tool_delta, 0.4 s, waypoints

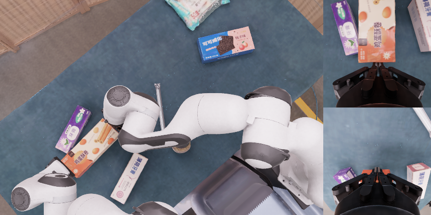R -178 1411 127, -16 97 -17, 72 -1 -69, 2. L -349 1407 -55, 16 97 19, 72 1 -69, 1. Camera 1482, 0 99 14, 100 0 0

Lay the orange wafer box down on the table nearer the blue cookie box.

R488503499500497500499 L513502501499502500499
